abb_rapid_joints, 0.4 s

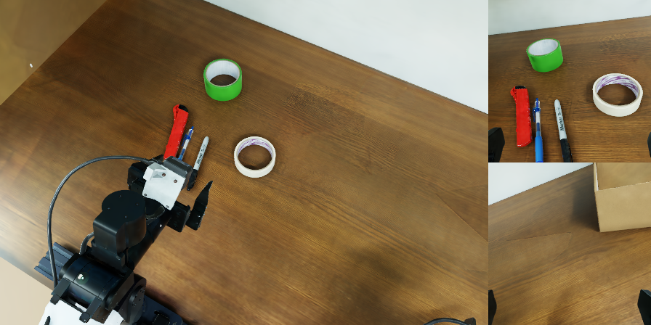R joints -1 0 8 -31 12 21, 213 -287 144, 91 -21 -37, -32 -91 -26, 98. L joints 2 6 6 -18 -3 7, 233 265 151, 95 8 -31, 4 -99 -13, 98. Camera 1 10 811, 41 23 -88, 49 -87 0
T_ROB_R: MoveAbsJ [-0.9,0.0,8.5,-30.9,11.5,20.5], vmax, fine, tool0;
T_ROB_R: g_MoveTo 97.6;
T_ROB_L: MoveAbsJ [2.2,5.7,5.7,-17.7,-2.8,7.1], vmax, fine, tool0;
T_ROB_L: g_MoveTo 97.6;

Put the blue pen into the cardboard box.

T_ROB_R: MoveAbsJ [-26.0,28.4,17.2,-20.4,-10.5,8.3], vmax, fine, tool0;
T_ROB_R: g_MoveTo 36.1;
T_ROB_L: MoveAbsJ [9.0,29.7,16.6,-19.7,0.9,6.1], vmax, fine, tool0;
T_ROB_L: g_MoveTo 35.2;
